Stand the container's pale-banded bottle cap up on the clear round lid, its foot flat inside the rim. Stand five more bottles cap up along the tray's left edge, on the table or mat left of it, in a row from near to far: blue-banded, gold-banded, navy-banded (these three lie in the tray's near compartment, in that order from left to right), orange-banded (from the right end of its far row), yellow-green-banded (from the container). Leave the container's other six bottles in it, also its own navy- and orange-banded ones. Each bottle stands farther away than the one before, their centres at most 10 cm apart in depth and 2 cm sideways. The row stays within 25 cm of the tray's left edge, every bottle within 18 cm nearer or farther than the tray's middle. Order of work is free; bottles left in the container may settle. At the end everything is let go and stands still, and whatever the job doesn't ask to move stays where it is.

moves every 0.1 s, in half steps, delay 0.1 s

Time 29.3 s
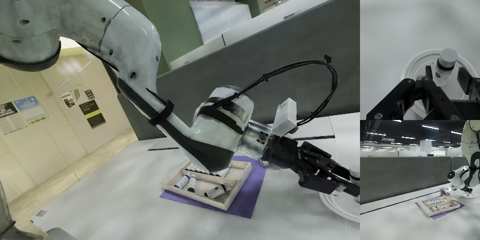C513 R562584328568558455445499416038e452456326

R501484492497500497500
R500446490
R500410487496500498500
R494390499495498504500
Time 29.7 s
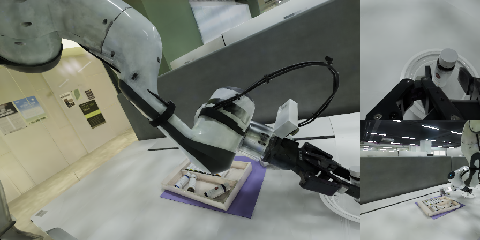C513 R564582328568558455445500417039e452455325

R486382509493494511500
R472406538493488529500
R460436561491484543500
R454460596488476561492
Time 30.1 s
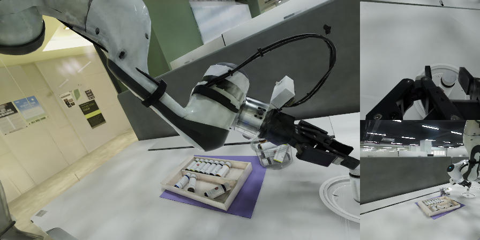C513 R564570334565563458450494414039e451447321

R455470622487470573492
R462476644485464579494
R470480656487462583500
R474490658489460581500
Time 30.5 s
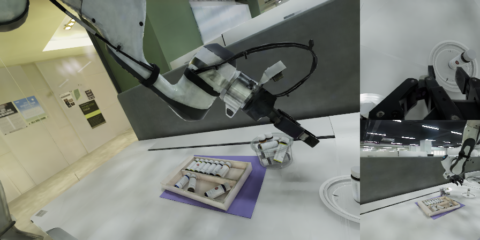C513 R558566352548579461465477409031e455445316

R481508652491462577500
R491524610493472558500
R496544591494476546500
R497554579494478541500
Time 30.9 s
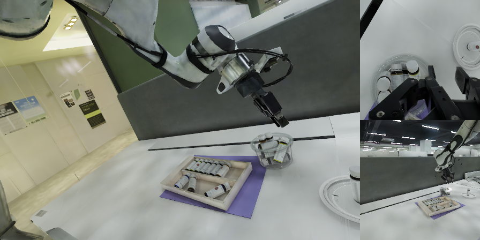C513 R555563373523590464492465407031e462457317

R496546562495484532500
R498536548498488523500
R498522530499492514500
R497512518499494508500
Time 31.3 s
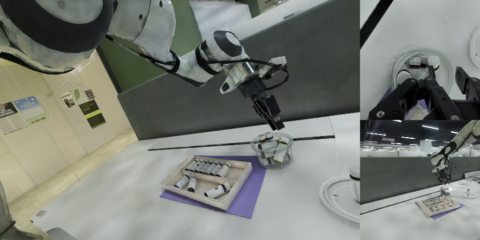C513 R555568379515592464500463407031e465471321

R492504512499494508500
R488500510498494507500
R485500507498494507500
R484502505498494507500
